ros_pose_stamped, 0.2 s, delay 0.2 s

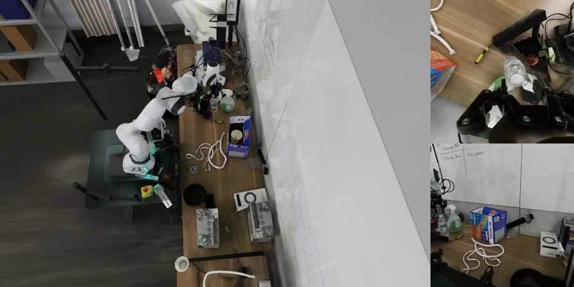R 512 553 230, 0 -1 -100, -43 91 -1, 56. Camera 450 -806 2053, 2 45 -89, 100 -7 -1
pose: {position: {x: 0.5119, y: 0.5533, z: 0.2295}, orientation: {x: 0.218, y: -0.976, z: 0.005, w: 0.003}}
gripper: {position: 0.0559}

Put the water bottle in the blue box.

pose: {position: {x: 0.5135, y: 0.5544, z: 0.1906}, orientation: {x: 0.219, y: -0.976, z: 0.005, w: 0.003}}
gripper: {position: 0.0562}
